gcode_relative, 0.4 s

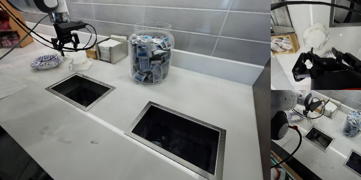R 632 178 78, -1 4 -100, -100 -1 1, 82. Camera 245 -575 381, 64 46 -61, 58 -82 -1

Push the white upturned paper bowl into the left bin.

G91 G1 X10.7 Y16.6 Z-11.6 A0.1 B0.1 C0.6 S81.6
